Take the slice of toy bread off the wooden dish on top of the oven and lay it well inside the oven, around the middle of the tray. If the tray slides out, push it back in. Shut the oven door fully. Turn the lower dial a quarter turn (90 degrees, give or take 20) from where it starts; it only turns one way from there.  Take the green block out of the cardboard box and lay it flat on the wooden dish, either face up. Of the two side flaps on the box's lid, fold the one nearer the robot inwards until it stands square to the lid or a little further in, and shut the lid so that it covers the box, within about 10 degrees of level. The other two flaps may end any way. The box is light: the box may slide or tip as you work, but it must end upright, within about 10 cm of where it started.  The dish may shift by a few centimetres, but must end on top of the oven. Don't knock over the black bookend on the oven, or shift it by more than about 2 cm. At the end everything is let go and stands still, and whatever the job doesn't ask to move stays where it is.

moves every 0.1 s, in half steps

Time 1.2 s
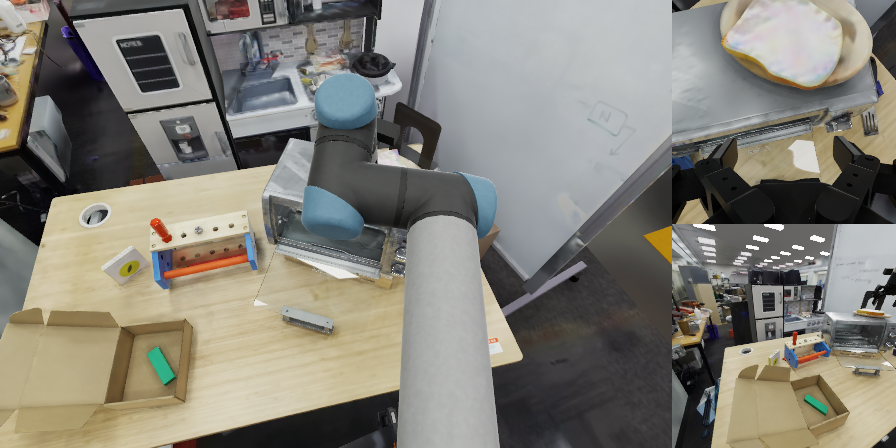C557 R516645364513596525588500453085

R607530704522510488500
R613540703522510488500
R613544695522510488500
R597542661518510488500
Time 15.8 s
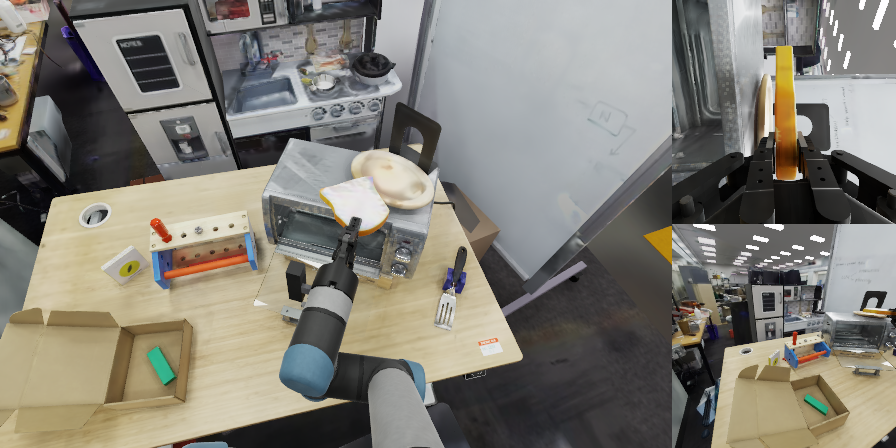C557 R512650348528512595503401511017

R476510460
R476512460
R477512462498500502490
R477514462
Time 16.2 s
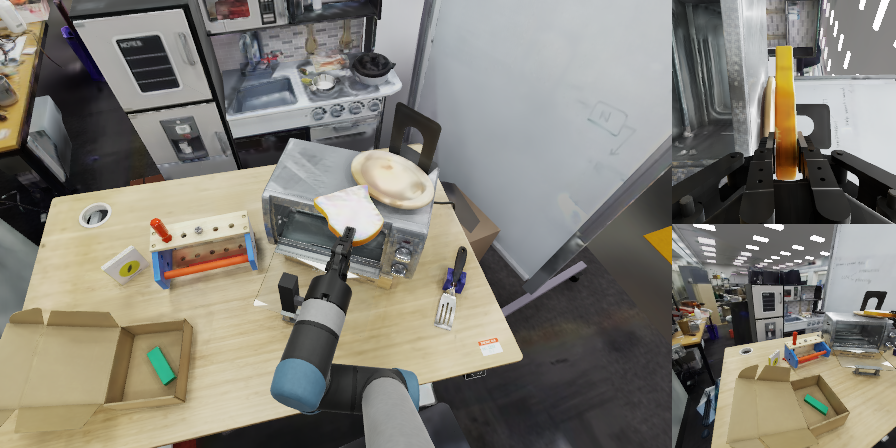C557 R509651343528512595503401512017

R477516462496500503490
R477518462494500501490
R477520464492500501490
R475522466492500501490
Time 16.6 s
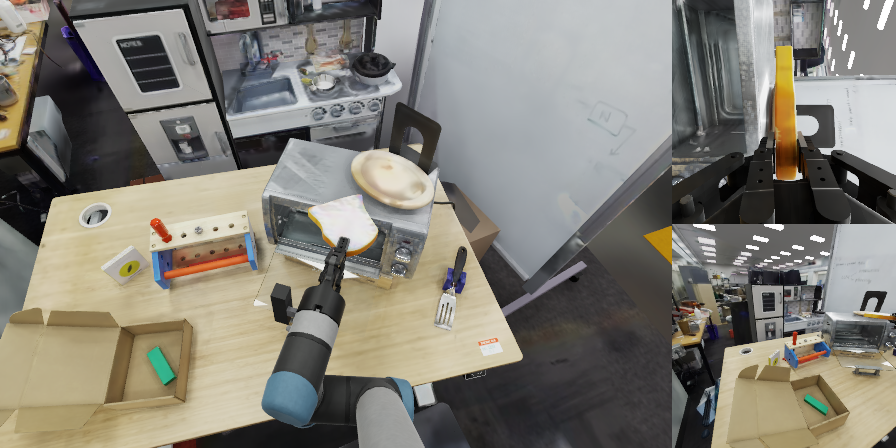C557 R506653338528514595504401514016

R476524468490500502490
R476526468489500504490
R476528470489500504490
R476530470487500505490
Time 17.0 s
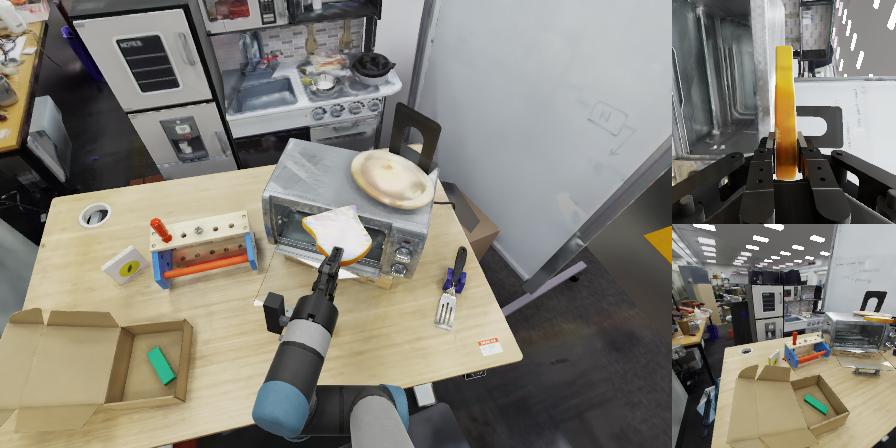C557 R503656334527519594505402518016

R477536476485500505490
R478538480481500506490
R480542490477500506490
R483544497475500507490
